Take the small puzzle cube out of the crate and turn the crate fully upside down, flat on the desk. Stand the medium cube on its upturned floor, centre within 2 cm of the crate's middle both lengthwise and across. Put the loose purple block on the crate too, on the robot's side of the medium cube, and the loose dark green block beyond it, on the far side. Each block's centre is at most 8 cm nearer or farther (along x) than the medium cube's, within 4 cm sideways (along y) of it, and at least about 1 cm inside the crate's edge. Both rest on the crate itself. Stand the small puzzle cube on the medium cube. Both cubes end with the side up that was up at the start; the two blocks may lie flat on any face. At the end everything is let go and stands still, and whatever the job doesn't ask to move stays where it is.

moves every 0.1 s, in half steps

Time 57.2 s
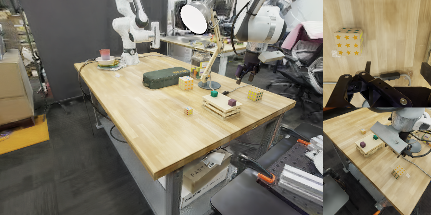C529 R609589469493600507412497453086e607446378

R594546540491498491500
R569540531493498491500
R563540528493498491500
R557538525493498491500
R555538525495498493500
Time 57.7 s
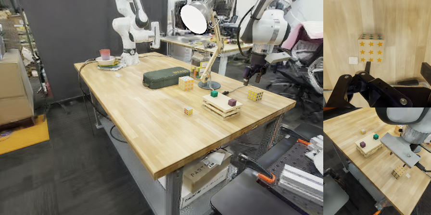C529 R621593473496600503412497453086e610450384

R548532520495500493500
R544534518497500494500
R539534513497498494500
R535534513497498494500
R533534510497498494500
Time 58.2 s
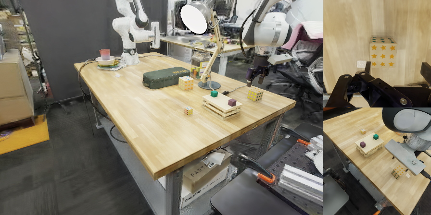C529 R626596475496600502412497453086e611453387

R531532510497498494500
R531532508497498494500
R531532508497498494500
R531530508497500494500
R525526507497500494500
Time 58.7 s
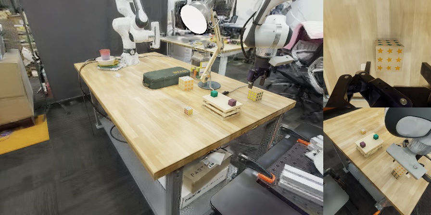C529 R629598476497600501411498454086e612455389

R521522507
R517520506
R516518504
R516518504
R514518504
